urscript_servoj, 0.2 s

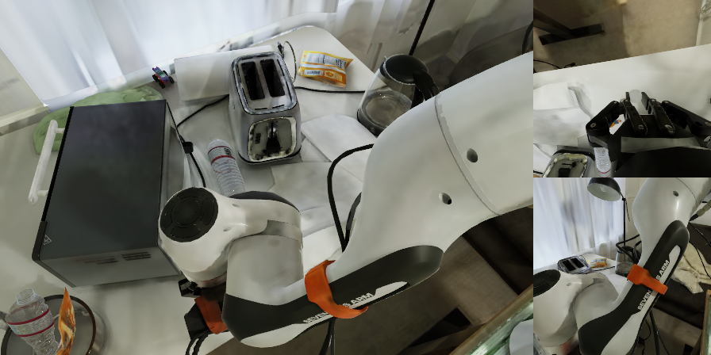R joints 34 34 15 -107 -16 139 69, 428 472 73, 0 -1 -100, 17 99 -1, 27. Camera 236 495 768, 45 -29 -85, -52 -85 1
servoj([0.5889, 0.5887, 0.2595, -1.8627, -0.2777, 2.4279, 1.2045])
rq_move(172)

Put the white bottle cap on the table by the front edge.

servoj([0.6544, 0.6961, 0.2626, -1.6932, -0.2777, 2.3619, 1.2460])
rq_move(255)
